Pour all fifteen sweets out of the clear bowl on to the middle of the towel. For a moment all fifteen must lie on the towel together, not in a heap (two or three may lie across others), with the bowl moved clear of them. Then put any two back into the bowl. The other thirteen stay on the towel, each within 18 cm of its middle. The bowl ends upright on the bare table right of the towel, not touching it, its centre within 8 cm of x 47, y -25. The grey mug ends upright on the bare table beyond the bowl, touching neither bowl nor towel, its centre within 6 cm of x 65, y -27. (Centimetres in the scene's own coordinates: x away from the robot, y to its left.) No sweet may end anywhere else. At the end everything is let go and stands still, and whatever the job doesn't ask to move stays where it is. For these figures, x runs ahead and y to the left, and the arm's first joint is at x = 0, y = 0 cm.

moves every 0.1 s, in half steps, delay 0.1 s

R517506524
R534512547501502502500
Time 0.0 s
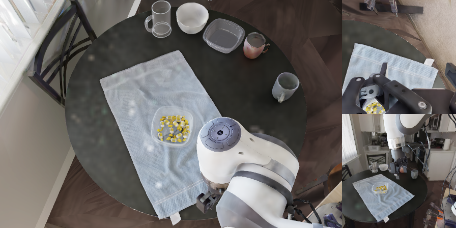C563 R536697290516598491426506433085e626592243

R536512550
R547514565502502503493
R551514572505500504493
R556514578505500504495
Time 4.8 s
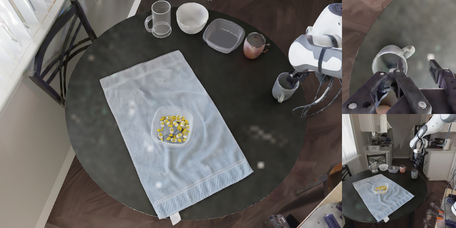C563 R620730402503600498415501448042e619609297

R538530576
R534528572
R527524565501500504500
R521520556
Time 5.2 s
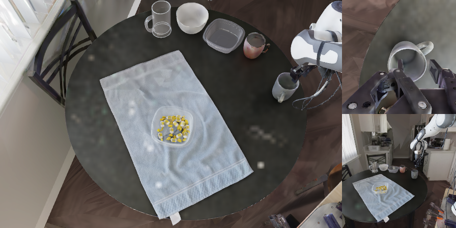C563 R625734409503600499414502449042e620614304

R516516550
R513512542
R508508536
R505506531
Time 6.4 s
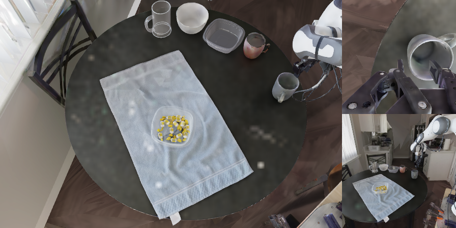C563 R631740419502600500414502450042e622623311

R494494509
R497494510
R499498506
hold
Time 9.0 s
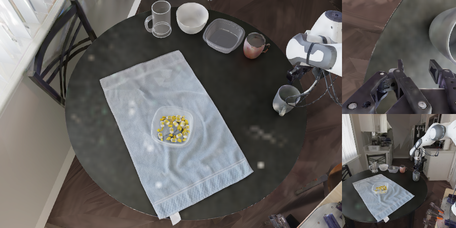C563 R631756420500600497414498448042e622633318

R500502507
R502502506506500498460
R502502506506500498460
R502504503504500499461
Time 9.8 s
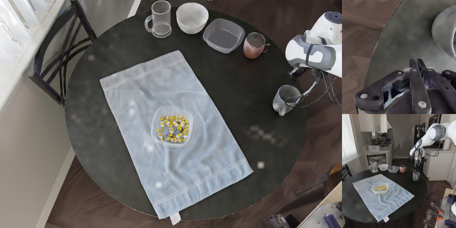C563 R631756421500600499414500448000e622633318

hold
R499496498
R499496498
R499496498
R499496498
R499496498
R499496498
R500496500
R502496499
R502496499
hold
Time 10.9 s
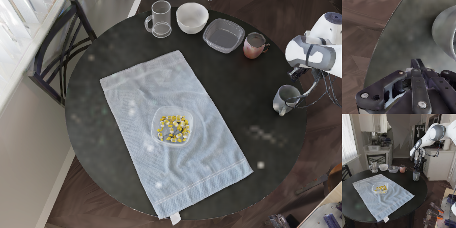C563 R631756421500600500414500448000e622633318

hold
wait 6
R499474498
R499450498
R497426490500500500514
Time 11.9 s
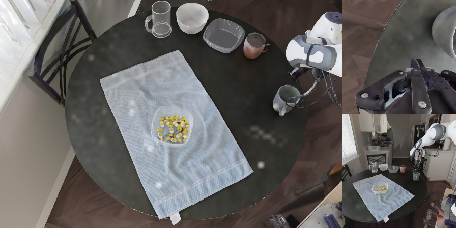C563 R631755422500600500414500448000e623632318

R499412481499500498505
R499430457497500500521
R498452440498500497513
R498476432497500495516
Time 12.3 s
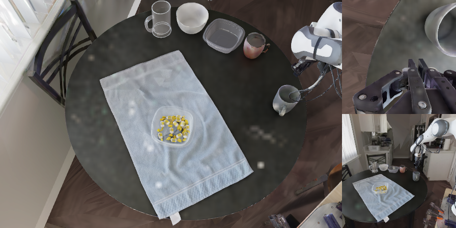C563 R630744420498600501414499449012e623625314

R499492447497500495507
R500496458499500496518
R502498469501500494518
R503498473503500493516
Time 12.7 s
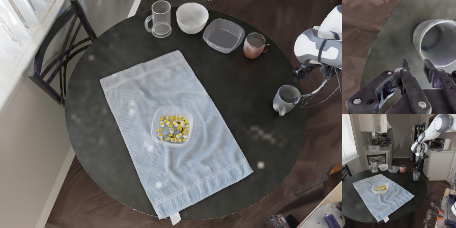C563 R629742411497600498414497449035e623619308

R504496478503500493507
R503494480504502495500
R504494485504502495500
R504494485504502495500
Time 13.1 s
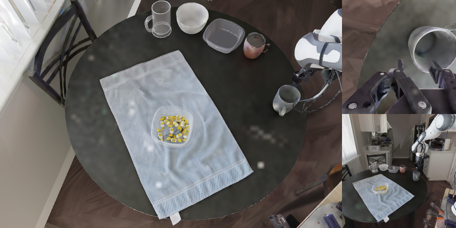C563 R628741408497600498415497448042e623617306

R505496487504502495500
R504496492504502495500
R506498498503502493500
R505498504504502492500
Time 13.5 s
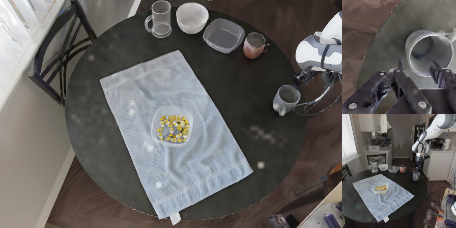C563 R628741405497600498414496448042e623615305

R507498507504502492500
R507500507505502494500
R509500509504502495500
R507500507502502496500
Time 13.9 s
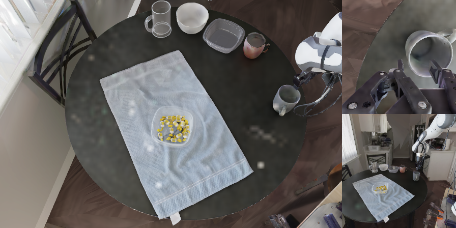C563 R628741405498600499415498448042e623615304

R503500505
R501500504
hold
hold
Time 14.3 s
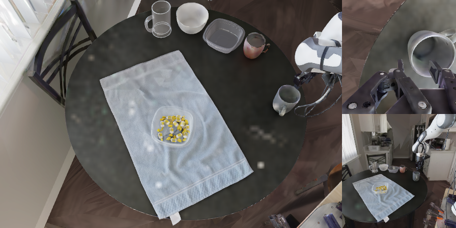C563 R629741405500600499414499448042e622615304

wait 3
R500526503
R499546506
R499554506
R498560504
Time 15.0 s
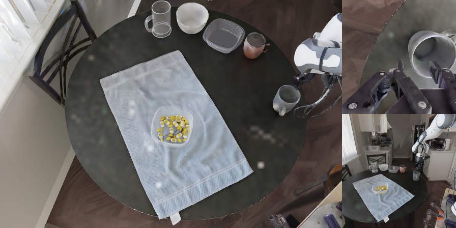C563 R629743405500600500414500449042e622615305

R496556505
R495548506
R493540507
R491532509
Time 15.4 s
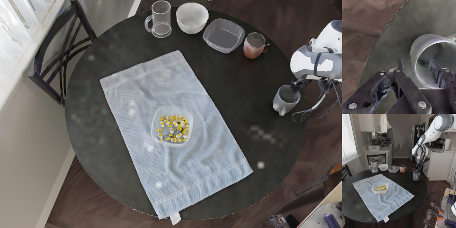C563 R630750405502600499414501448042e621618308

R491528509
R493526507
R493528507
R492530506
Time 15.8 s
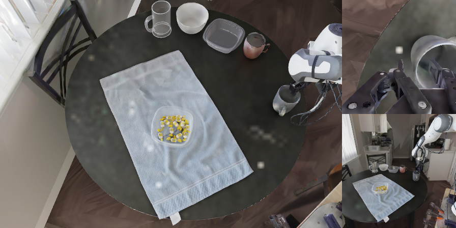C563 R630752405502600499414501448042e621620309

R492526506
R492522506
R493516507
R493512507
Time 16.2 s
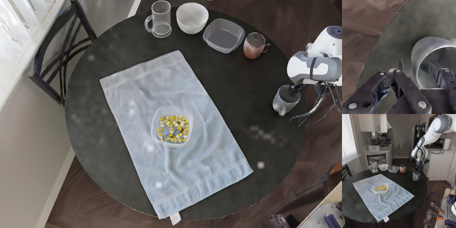C563 R630755405502600499415502448042e621621310

R491510509
R491510509501502504460
R494510509501500504460
R496508508500500503461
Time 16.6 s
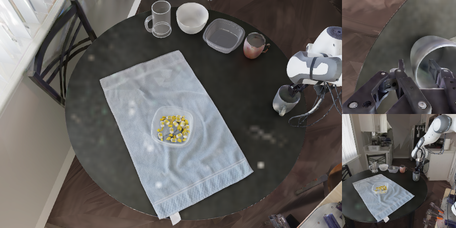C563 R629755405501600499414501449035e621621310

R499504508500500503470
R500502507501498502479
R500500503500498500488
R500500500500498500491
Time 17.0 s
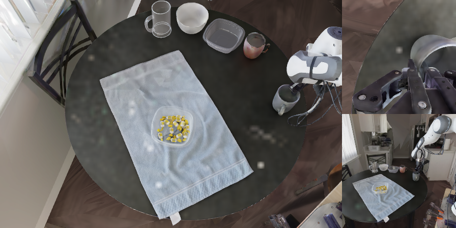C563 R629756406500600500414500449009e622622311

R499502498500498500492
R499502498500498500492
hold
hold
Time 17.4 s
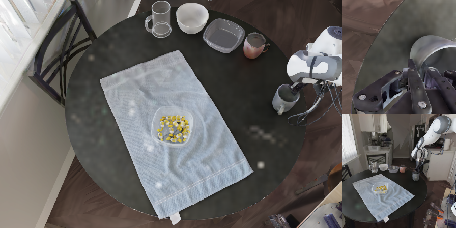C563 R629756406500600500414500449008e622622311

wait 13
R491472501
R484444504
R456440517
R432436529
R429438531
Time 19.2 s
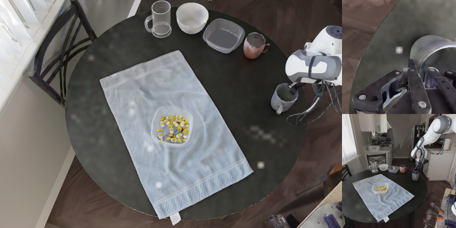C563 R626755407499600500415500447008e621622310

R422444536
R423452540498506497492
R438460540498506497492
R437468545497506495492
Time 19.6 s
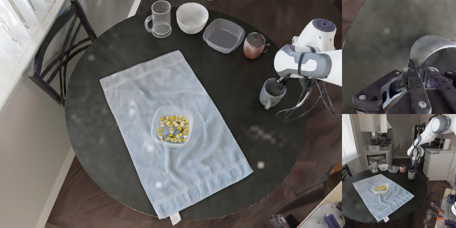C563 R611751411498600501415498447008e616623311

R435474549497506495492
R442474549498506494492
R436478551498504494492
R436480551500504493492
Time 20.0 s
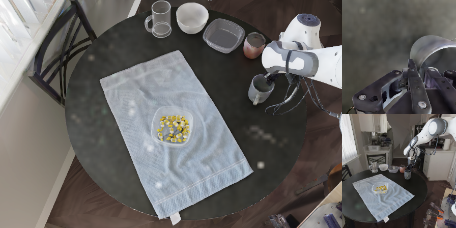C563 R602751415497600500415498447008e613627313

R442480549500504493492
R449484546500506493492
R460486541498506494492
R472486537498506494492
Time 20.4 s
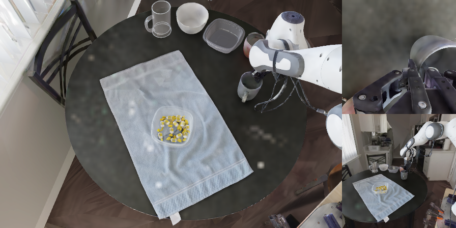C563 R591753420497600500415497447008e609633316

R482482533500504493492
R493482527500504493492
R499482523500504493492
R503484518500504493492
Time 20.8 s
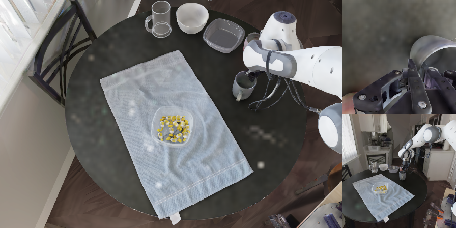C563 R588756422497600500415497447008e608636317

R503486515500506493492
R505492514500506493492
R505496514500506493492
R505496514500504493492
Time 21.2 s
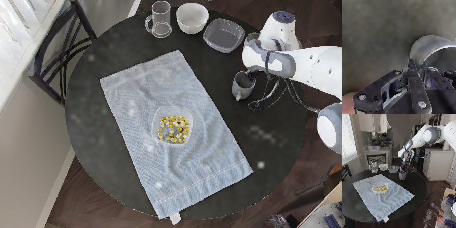C563 R587756423497600500415497447008e608637318

R505496511500504493492
R505496511500504493492
R505496511500504493492
R505496511500504493492
R505496511500504493492
R505496511500504493534
R505496511500504493534
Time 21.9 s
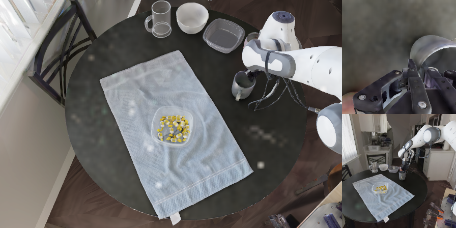C563 R587756423497600500415497447009e608638318

R505496511500504493533
R505492511499504496524
R503486508499502496515
R502484503499502498507
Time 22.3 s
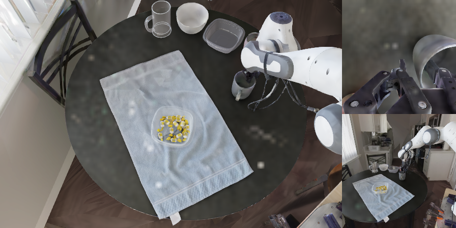C563 R588758424499600500414499448039e607639319

R503488500
R503494498
R505498497
R505498497
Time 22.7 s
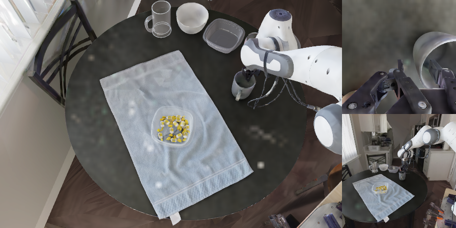C563 R587756425500600500414500449042e607639319

R504498495
R502498496
R501498494
R499498496
R499498496
R499498496
R499498496
R499498496
R499498496
R499498496
R499498496
R500498497
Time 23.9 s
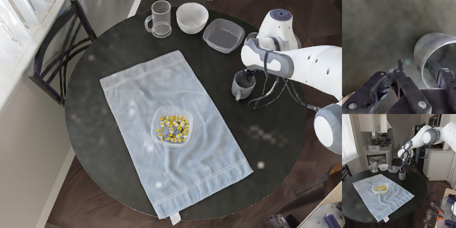C563 R588756424500600499414500449042e607639319

hold
hold
hold
hold
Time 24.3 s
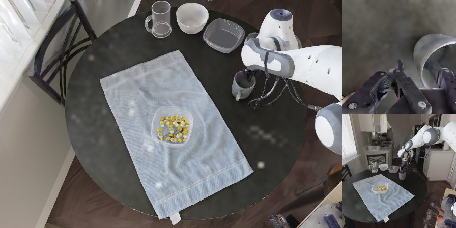C563 R588756424500600499414500449042e608639318

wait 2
R498468501
R498434501
R480410482503494498500
R462400461505488494500
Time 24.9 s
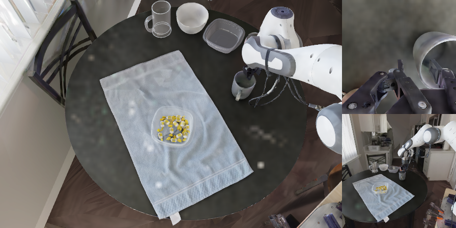C563 R588752425499600500414500449042e607636317

R445428441509484491500
R436462425509482489500
R435490423511482487500
R460504445510490490500
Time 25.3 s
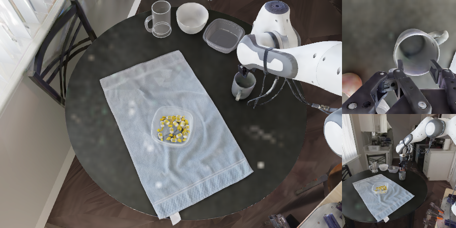C563 R578741418502600503419503441042e605627310

R462506451513490491500
R462504454514490492500
R453500448516488491500
R462498461513492493500
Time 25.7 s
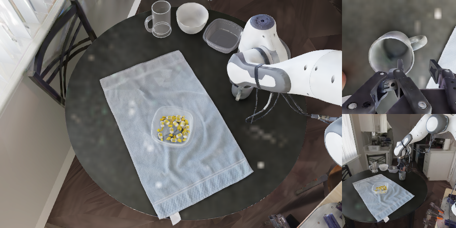C563 R570742409505600508424509435042e601622304

R457496457514490492500
R452494458516488491500
R445496451516486491500
R457496464513492493500
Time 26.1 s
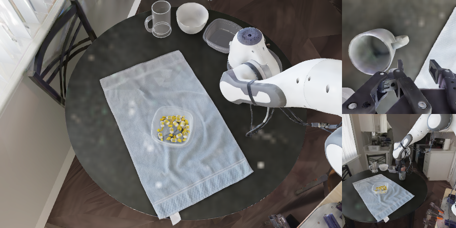C563 R562742401508599513430515430042e598619299

R453496462513490493500
R453496462515488494500
R444496456517486493500
R456496465514490495500
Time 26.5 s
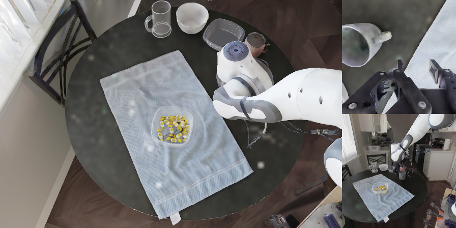C563 R554743394511598518436521426042e594616294

R450496462514490495500
R446494462515488494500
R440494457517486493500
R452496468514490495500
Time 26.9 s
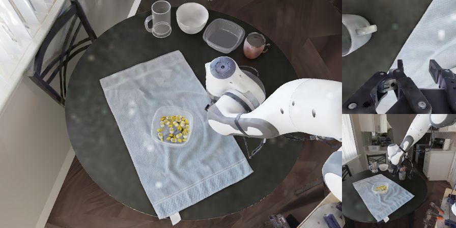C563 R546743386513596524443527423042e591615289

R447496464515490497500
R446496465515488497500
R436496459516486496500
R451496469513490498500
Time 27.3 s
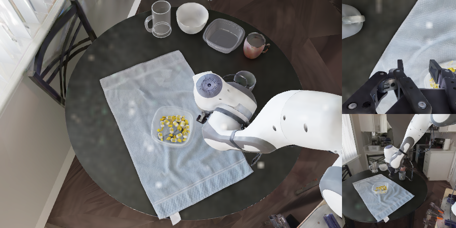C563 R538743378514594530450533420042e587614285

R446498465513490498500
R443500465515488497500
R434502459516486496500
R446502470512490496500
